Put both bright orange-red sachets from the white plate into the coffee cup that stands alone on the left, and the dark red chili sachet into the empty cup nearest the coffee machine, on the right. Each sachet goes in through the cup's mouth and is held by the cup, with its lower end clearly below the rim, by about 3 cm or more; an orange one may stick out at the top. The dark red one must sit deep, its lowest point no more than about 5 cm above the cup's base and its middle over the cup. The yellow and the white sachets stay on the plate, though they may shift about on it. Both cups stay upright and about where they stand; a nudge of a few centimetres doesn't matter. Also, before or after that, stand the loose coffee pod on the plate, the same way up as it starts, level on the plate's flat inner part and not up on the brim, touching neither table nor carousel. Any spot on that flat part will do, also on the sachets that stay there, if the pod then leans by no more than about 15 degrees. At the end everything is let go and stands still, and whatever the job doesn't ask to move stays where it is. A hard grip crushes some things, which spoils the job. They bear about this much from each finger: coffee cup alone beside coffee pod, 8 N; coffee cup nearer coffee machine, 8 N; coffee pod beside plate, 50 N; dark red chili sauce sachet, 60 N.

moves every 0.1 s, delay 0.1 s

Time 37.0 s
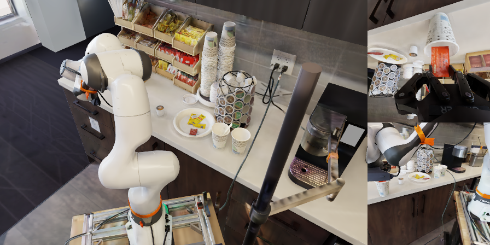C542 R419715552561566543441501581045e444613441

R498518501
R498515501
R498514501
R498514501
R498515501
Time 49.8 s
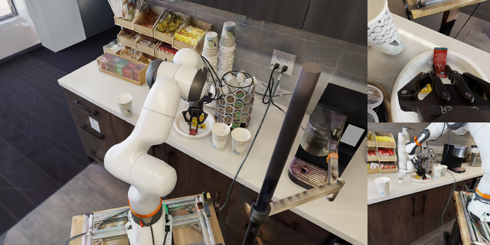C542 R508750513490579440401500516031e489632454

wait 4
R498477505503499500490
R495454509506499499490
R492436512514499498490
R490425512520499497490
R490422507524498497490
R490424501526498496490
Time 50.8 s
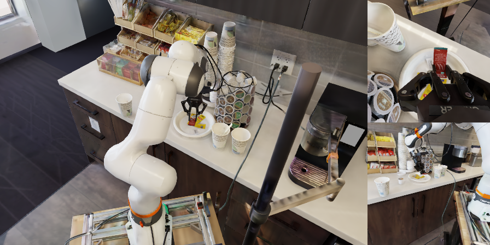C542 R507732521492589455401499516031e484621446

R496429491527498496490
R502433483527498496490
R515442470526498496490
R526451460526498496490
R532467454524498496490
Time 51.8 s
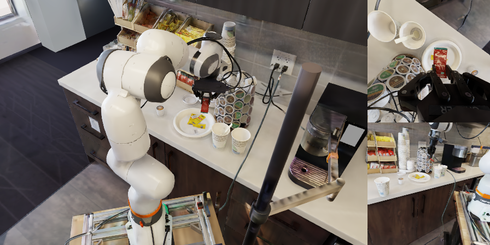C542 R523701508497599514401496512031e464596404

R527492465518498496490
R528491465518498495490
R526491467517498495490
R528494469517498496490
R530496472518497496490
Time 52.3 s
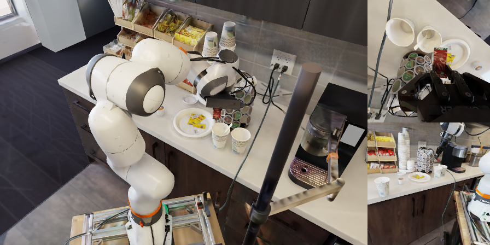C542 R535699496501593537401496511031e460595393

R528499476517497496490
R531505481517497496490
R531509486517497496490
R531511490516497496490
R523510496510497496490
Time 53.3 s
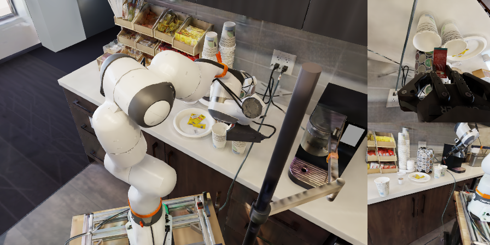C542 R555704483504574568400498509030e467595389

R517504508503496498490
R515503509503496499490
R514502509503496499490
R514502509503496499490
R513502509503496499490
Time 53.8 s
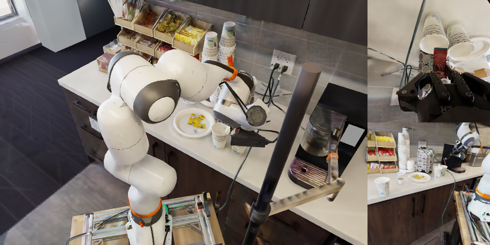C542 R559707482505571570400499509030e470595393

R511500509502497499490
R508499510502497499490
R506498510501497499490
R505497510501496500490
R504497510501496500490
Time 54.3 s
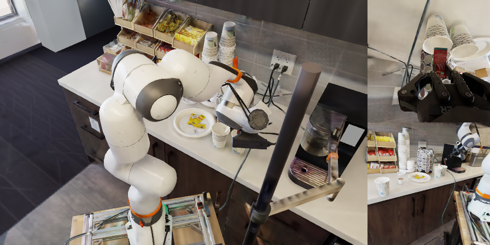C542 R561708481506569572400499509030e472596395

R504497510501496500490
R504498507
R504500504
R502501501
hold
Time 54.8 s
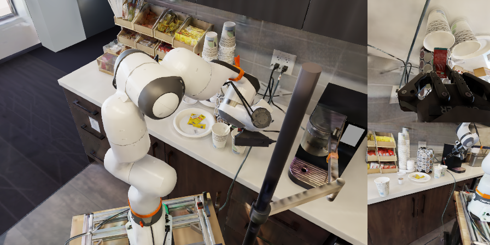C542 R562707484504569573400499506030e473596396

hold
R499499498
R499499498
R499499499
R499499499
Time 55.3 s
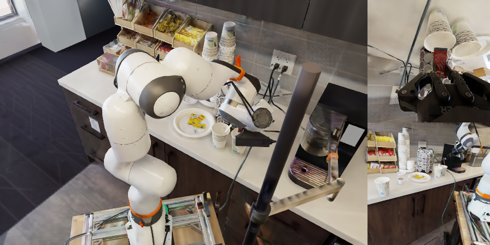C542 R562707484504569572400499506030e473596397

R498499499
R498499500
R498499500
R499513503
R499527507
R500532508
R500538506
R501537505
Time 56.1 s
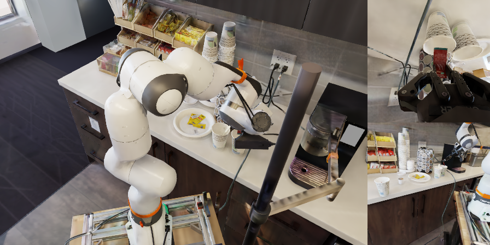C542 R562712484503568573400499505030e475597400

R503533505
R504528505
R505520505
R505517505
R505514505
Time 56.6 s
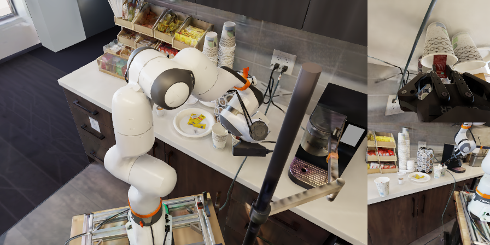C542 R561722484502569572400499504030e479599407

R504514504
R504514504
R504514504
R504514504
R504512504
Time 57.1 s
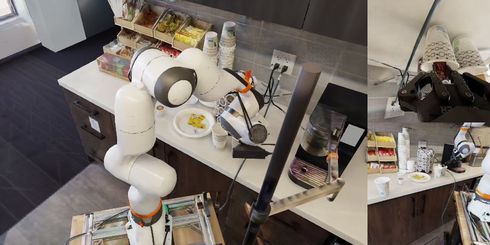C542 R561726484502569572400499504030e481600410

R504509503
R504507503
R504505504
R504504504
R504504503
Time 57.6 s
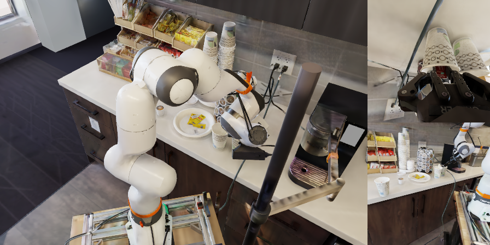C542 R561728485502569572400499504030e482600412

R502504503
R501503502
R500502502
hold
hold
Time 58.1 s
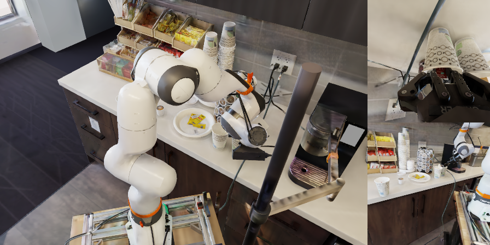C542 R562729485503569573400499505030e482601413

hold
hold
hold
R500500499499501499514
R500500499499501499506
R500500499499501499506
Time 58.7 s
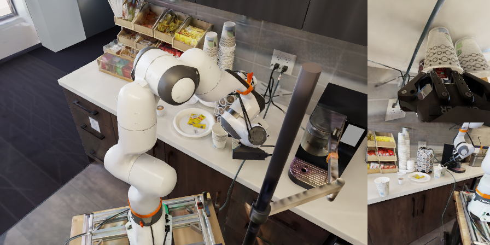C542 R562729486503569573400499505034e482601413

hold
hold
hold
hold
R499499499
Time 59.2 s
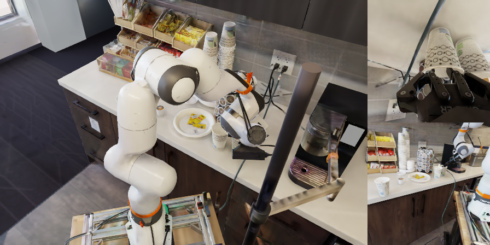C542 R563729485504569572400500506036e482601414

R498499499
R498498499
R498498499
R498498499
R498498499
R498499499
R498499499
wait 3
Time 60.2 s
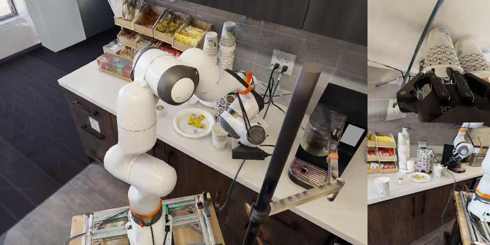C542 R562729485504569572400500506036e482601413

hold
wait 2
R500477499
R500454497501499500500
R499433496503500501500
R497419494505501502500
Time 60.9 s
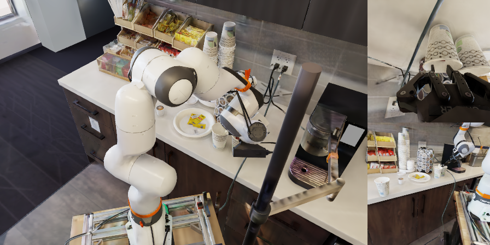C542 R563723485504569572400501505036e479599409

R479428500506501502500
R462441506505501502500
R450467512503501503500
R445486517501501503500
R447499519
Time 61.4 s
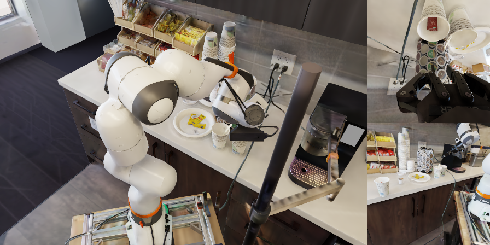C542 R555700488505564577400502505036e468595390

R463503514500501503500
R466503514500501503500
R467502516500502503500
R462501519500502502500
R469500516
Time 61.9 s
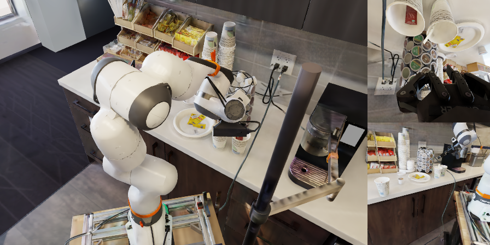C542 R540700495504564576400501504036e464595385

R467500517
R466500518499502503500
R461501521499502503500
R469501517499501503500
R467501518498501503500
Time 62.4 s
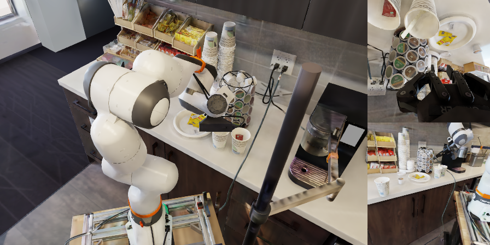C542 R526701501504565576400502504036e462595384

R466501518497502503500
R461501521497502503500
R468501518498502503500
R467501519497502503500
R467502519495502503500
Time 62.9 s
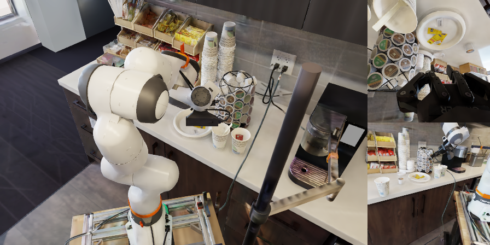C542 R513701507504568573400502504036e460595385

R461503523494502503500
R469504519495502503500
R468506520493501503500
R468509522492502503500
R463510525490502503500
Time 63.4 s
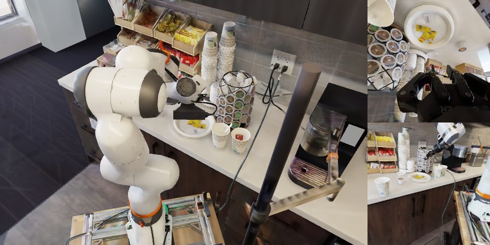C542 R499699514504572569400501504036e458595386

R469511520492502503500
R468512520491502503500
R469513520490503503500
R466513522488503503500
R472514517490502504500
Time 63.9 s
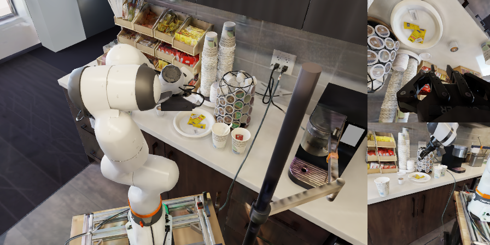C542 R487699520505577564400503504036e454595389

R471518519488502505500
R471520524487502505500
R467521530485503505500
R474518527488503506500
R478523530487503506500
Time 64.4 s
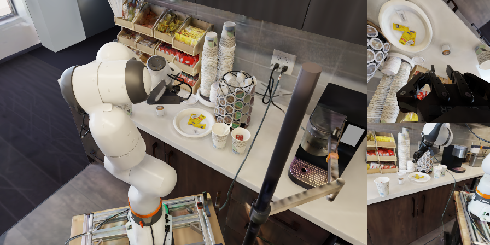C542 R475703526506584554400505504036e449596395

R481529532485503506500
R480534537484503506500
R485528532487503507500
R490531533487504508500
R494535534485504507500
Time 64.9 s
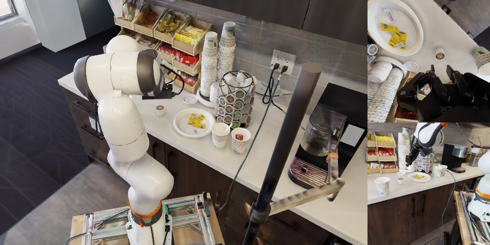C542 R466712535505591541400504503036e456597409

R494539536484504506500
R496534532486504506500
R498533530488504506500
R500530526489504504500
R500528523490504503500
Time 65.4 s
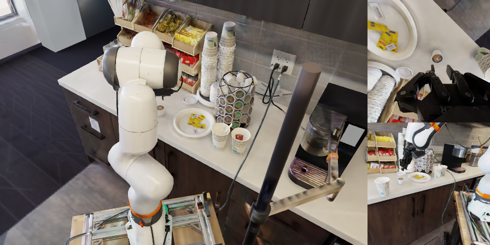C542 R464720543502595530400502502036e468601422

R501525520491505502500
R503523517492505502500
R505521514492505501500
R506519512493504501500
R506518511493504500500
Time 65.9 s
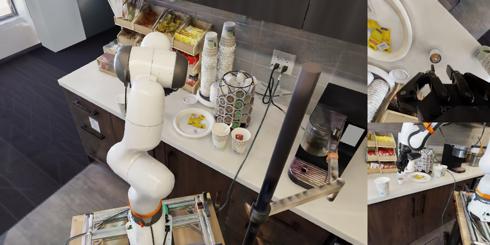C542 R462726548500597525400500502036e473606430

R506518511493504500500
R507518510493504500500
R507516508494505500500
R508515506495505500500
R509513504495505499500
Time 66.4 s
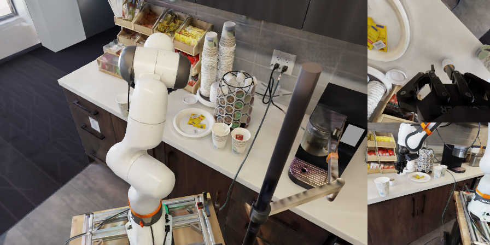C542 R461728550499598522400499502036e475608434

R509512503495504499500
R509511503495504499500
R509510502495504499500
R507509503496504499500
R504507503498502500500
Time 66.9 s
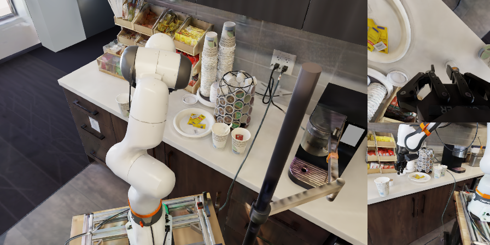C542 R463730551501598519400500505036e476610436

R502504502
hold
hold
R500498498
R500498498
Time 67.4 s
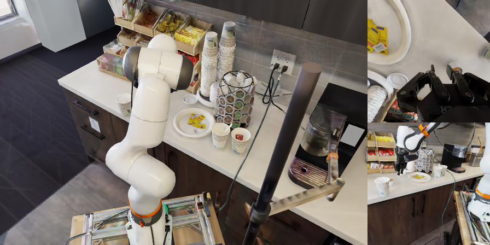C542 R463732552500598518400499506036e477611438

R500498498
R500498498
R500498498
R500498498
R500498498
R500498498
R488500507500504500538
R476502516500508500538
R471503521500509500535
R466506527499512500526
R466510532499515501517
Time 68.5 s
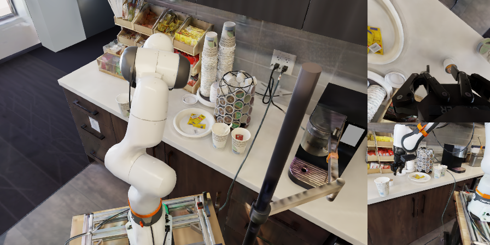C542 R457730554503598519401500512062e474612440

R470513532499515501508
R480524527499513501500
R489531520499511501500
R496534515499509501500
R500528512499506501500
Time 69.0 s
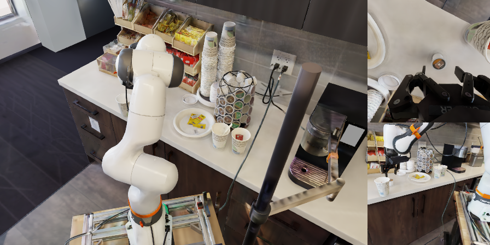C542 R447734561506598518404501528075e470616446

R500524511500504501500
R499520510
R498519509
R498519508
R497519509
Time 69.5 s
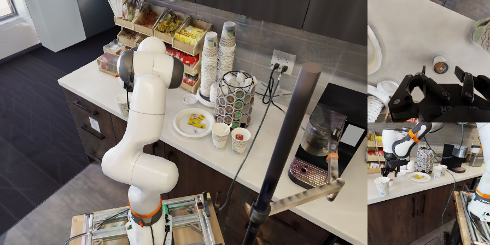C542 R447740562507598516405502532075e469620450

R498520509
R497520509
R497517509
R497514509
R497511509
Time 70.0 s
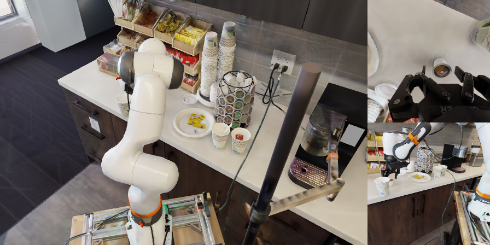C542 R447743562507598516405502532075e469621451

R498510509
R498509507
R499507505
R499504503
hold
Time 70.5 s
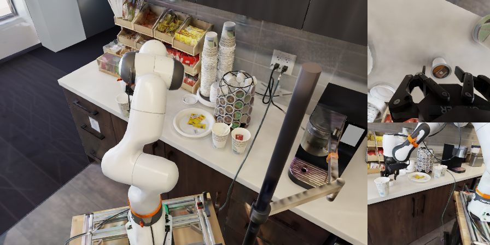C542 R447746564506598517405500532075e470623453

hold
R500498499
R500498499
R501498498
R501499498
R501499498
R501499498
R501499498
R501499498
R501499498500500500460
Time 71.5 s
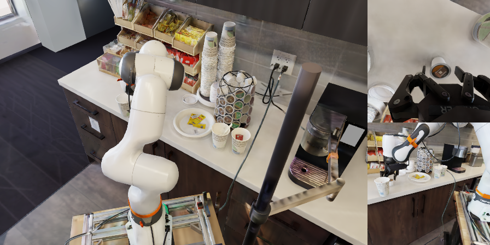C542 R447746564506598517405500532075e470624454

R501499498500500500460
R501499498500500500460
R500499498500500500460
R500498498500500500460
R500499498500500500460
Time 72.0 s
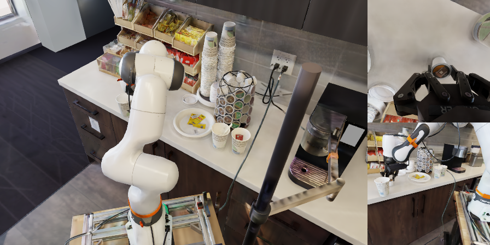C542 R447746564506598517405500532051e470624454

R500499498500500500460
R500499498499500500460
R500499498
R500499498
R500500498
R500500497
R500500497
R500500498
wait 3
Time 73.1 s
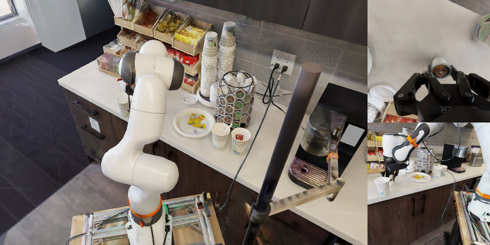C542 R447746564506598517405500532050e470624453

hold
hold
R501478499
R502457498
R514455489
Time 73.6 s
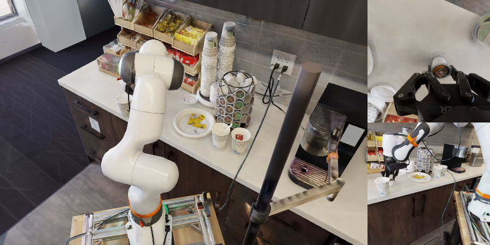C542 R447744564506598516406500533050e470622452

R525461480
R531476473
R536490467
R536497466
R534500468502497501490
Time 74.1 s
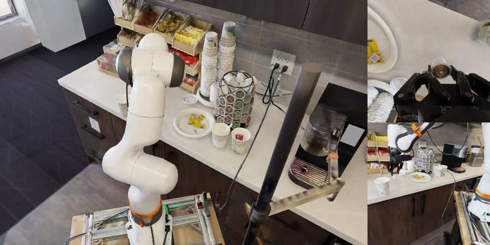C542 R457732557507599515406501534050e471614443

R533500469503497501490
R533499469503498501490
R532498470503498501490
R533497471503498501490
R533496471503498501490
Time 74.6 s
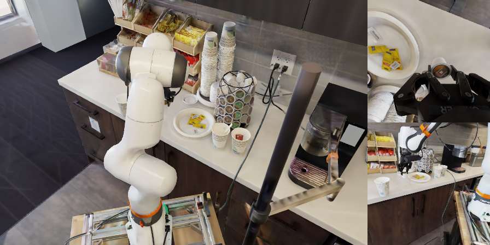C542 R471733545506599514406501534050e472608434

R533496472503498500490
R533496472504497500490
R533496473504497500490
R533496474504498500490
R535498474504498499490
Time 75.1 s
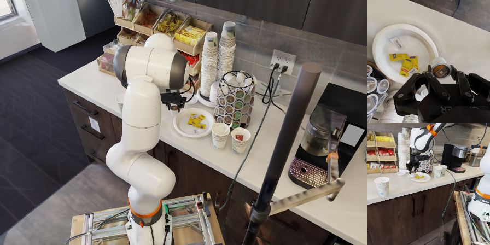C542 R485733533505599514406500534050e473604426

R535500474504498499490
R534501476504498499490
R524500485503498499490
R515507494503498499490
R508513501504497499490
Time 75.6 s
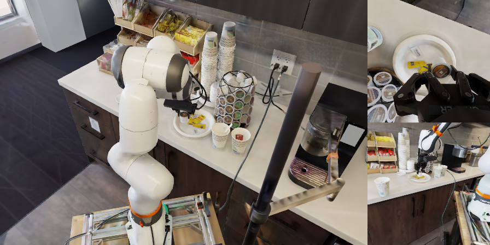C542 R497734522505599514406500534050e473601421

R504518504504497499490
R505520505504497499490
R505520508503497499490
R505518510503498499490
R503513512503498499490
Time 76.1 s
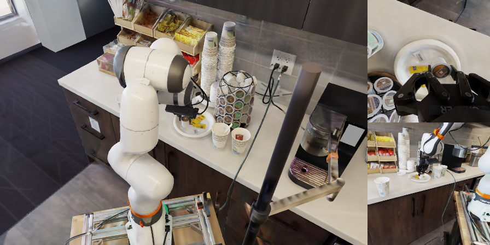C542 R498739519505599514406500533050e474602422

R502511512503498499490
R501511513503499499490
R501512513503499499490
R501514513504499499490
R501512513504499499490
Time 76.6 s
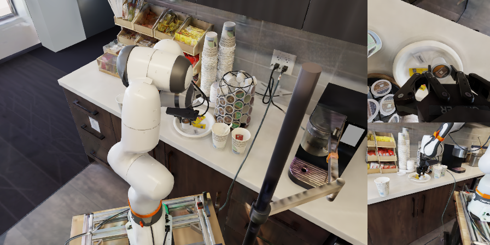C542 R499742519505599514405500532050e475603424

R501509513503500500490
R501507512503500500490
R501504513503500499490
R502504513503500499490
R502504513503500499490
